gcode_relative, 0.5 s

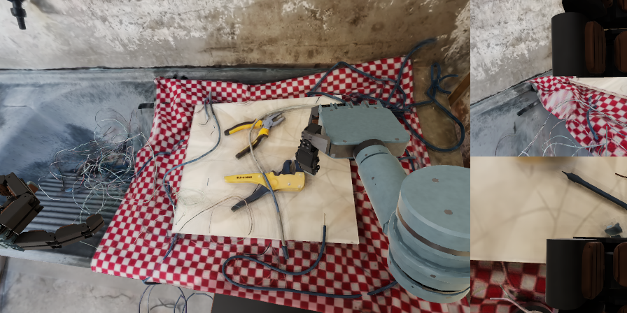R 509 -65 142, -35 14 -93, -89 27 38, 82, tips -75 -63 116, -94 -152 119, -77 -176 113, -14 -81 61, 5 -92 53. L 362 428 205, 93 2 -35, 2 -100 -2, 147, tips -81 47 121, -118 210 87, -92 222 82, -12 82 61, 8 92 53. Camera 292 -9 604, 39 21 -90, 16 -97 -16

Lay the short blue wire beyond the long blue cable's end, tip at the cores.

T1 G91 G1 X-3.6 Y-1.4 Z-0.1 A0.3 B0.1 C6.1 S80.0
T1 M100 (middle) 0.5 1.0 0.3
